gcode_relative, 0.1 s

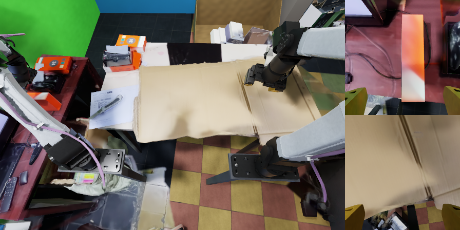R 296 -309 221, 19 -6 -98, -26 -97 1, 71. L 302 675 160, -6 53 -85, 100 4 -4, 73. Camera -83 -3 744, 42 4 -91, 4 -100 -2

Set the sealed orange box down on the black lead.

T1 G91 G1 X0.0 Y0.0 Z0.0 A0.0 B0.0 C0.0 S71.8
T2 G91 G1 X-0.4 Y-0.4 Z-0.6 A0.1 B0.2 C0.2 S73.0
